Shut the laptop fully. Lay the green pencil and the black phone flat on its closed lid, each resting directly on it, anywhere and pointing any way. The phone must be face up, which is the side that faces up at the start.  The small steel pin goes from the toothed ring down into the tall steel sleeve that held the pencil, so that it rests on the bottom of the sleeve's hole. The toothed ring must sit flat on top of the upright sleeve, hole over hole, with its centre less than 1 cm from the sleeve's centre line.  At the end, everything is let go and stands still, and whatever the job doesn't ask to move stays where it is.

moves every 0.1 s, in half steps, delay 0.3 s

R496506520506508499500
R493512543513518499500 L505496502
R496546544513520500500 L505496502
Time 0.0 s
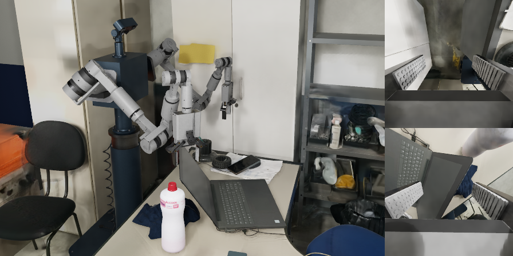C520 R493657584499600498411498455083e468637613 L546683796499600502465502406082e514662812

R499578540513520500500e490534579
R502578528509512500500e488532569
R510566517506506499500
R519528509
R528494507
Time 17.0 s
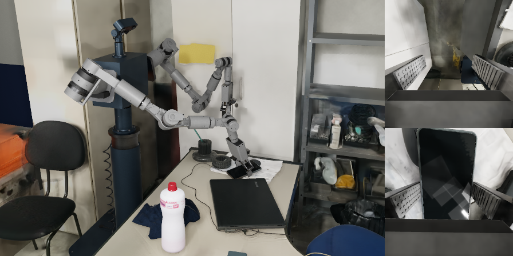C520 R562716686530592524548507413078e472631633 L546683796499600502465502406082e514662812

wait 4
R500480500500500500460
R500460500
R497442479499508503490
R494430459497516503490
R487446420493530508490
R478466391491544513490
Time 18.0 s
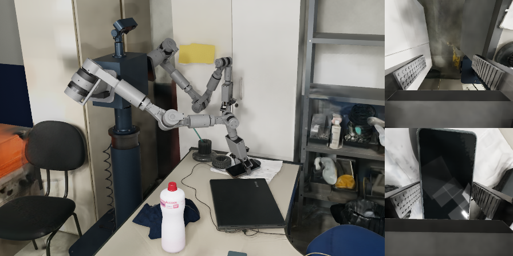C520 R560712686529593523547508412078e472631631 L546683796499600502465502406082e514662812

R477490378489548514490
R478512380489546514490
R478530395491542513490
R481538410494536511490e490518487
R487544449496520506490e489524501
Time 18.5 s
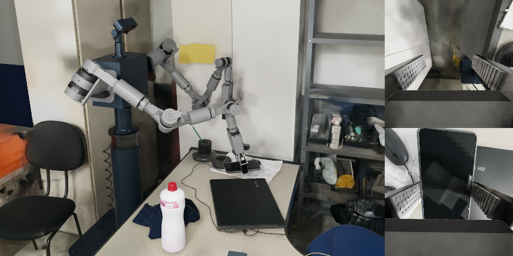C520 R556702662524597507513504401078e473629620 L546683796499600502465502406082e514662812

R495546485499508503490
R497536499
R498526501
R500514500
R501504502
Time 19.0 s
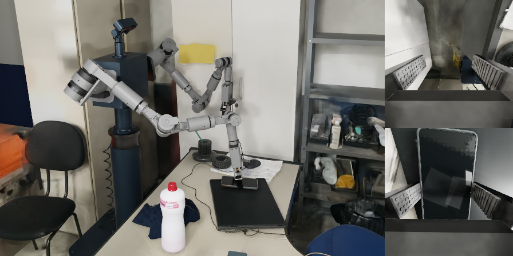C520 R552713646518598497491499400078e471632618 L546683796499600502465502406082e514662812

hold
hold
R501506502502500499514
R501512502
R500508500
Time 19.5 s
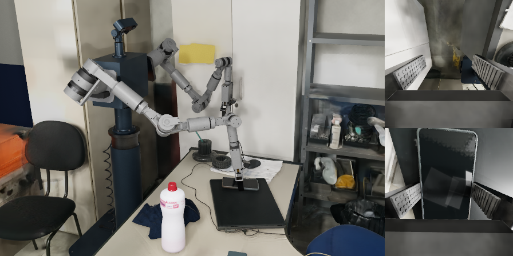C520 R552714646518598498492499400078e471632618 L546683796499600502465502406082e514662812

R500500500500500500500
R500500500500500500500
R502504510
R499494503
R501488502
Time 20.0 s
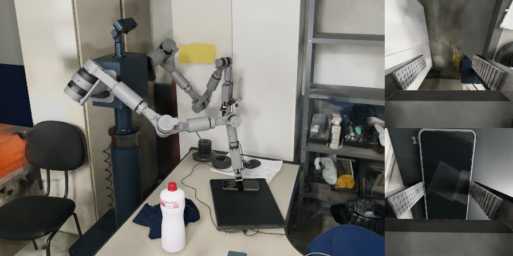C520 R552714645518598497494498400080e470633617 L546683796499600502465502406082e514662812

R500490500
hold
hold
hold
hold
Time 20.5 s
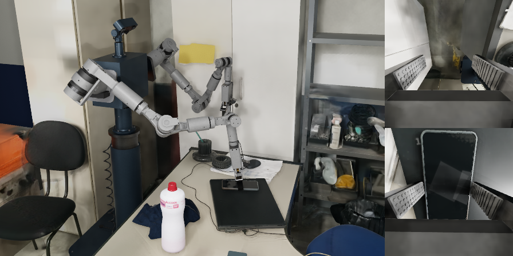C520 R552713646518598498493499400080e471633618 L546683796499600502465502406082e514662812

R500480500
R500460500
R494440516506502504500
R485430529513506509500
R468444565527512521492
R450466598539516533492
R442472613545518535486
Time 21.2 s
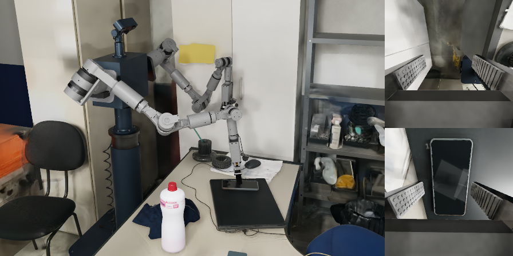C520 R550704648515599501492502400080e472630618 L546683796499600502465502406082e514662812

R439472612545518535492e506500541
R438472610545518536490
R438472614546518538493
R438472610544518537488
R438472610545518536494
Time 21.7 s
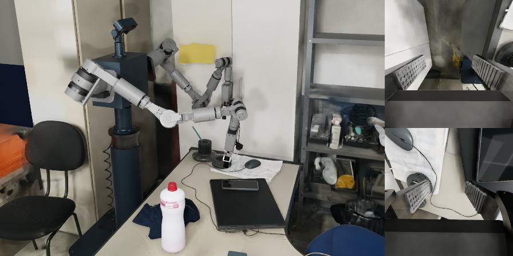C520 R537694674490592537471533410063e475626625 L546683796499600502465502406082e514662812

R438472610545518536489
R436474611544518537493
R440476605543516535489
R445476596541516532495
R458482572529512524495
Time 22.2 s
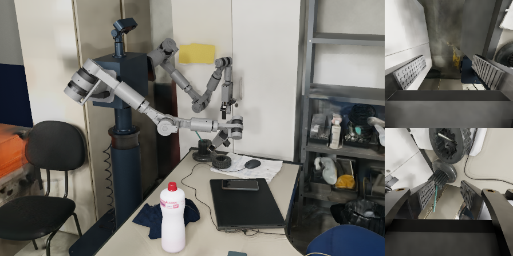C520 R520686704472561574442551436045e471634633 L546683796499600502465502406082e514662812

R471490551521508517500
R485496525510504508500
R496498506
hold
hold
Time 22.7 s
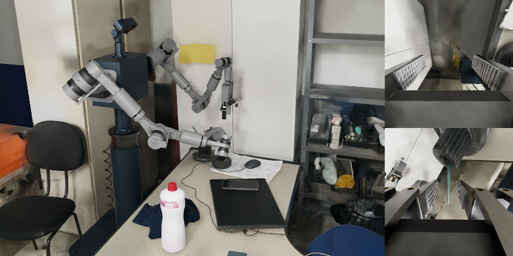C520 R509681723471532590425551458035e462646642 L546683796499600502465502406082e514662812

R493506514
R487510528
R482510537500500500493
R483510539500500500493
R486508531500500500489e492508497
R489506525e495506489
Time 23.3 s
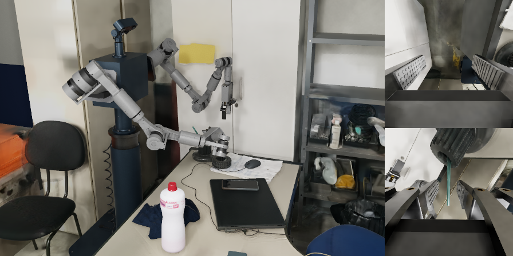C520 R508682727471531591424551458034e460648644 L546683796499600502465502406082e514662812

R493508510500500500475
R499502503500500500478
R500500500500500500490
R500500500500500500495
R499500498500500500495
